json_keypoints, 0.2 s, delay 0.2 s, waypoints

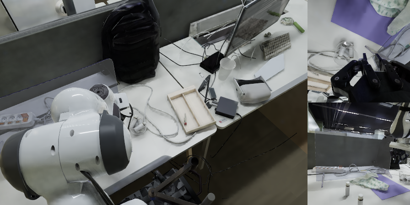R 483 -214 178, 28 -16 -94, 84 52 16, 29. Camera -114 -67 1078, 51 -32 -80, -53 -85 0
{"arm": {"points": [448.9, -194.7, 291.4, 462.5, -227.1, 174.1, 503.5, -201.6, 182.0]}}

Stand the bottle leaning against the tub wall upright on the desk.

{"arm": {"points": [436.1, -302.1, 276.4, 448.1, -308.5, 154.6, 486.2, -278.8, 167.0]}}
